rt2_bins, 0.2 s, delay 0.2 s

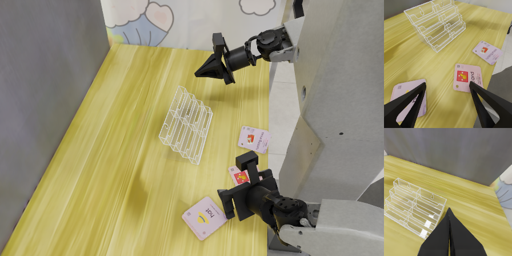R 359 -185 130, 90 19 -39, 27 -95 15, 0. L 233 117 49, 44 -65 -62, -83 -55 -1, 89. Camera 290 517 740, 8 -63 -77, -99 -12 0

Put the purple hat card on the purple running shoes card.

0 128 128 128 128 128 128 255 140 146 129 130 127 143 0
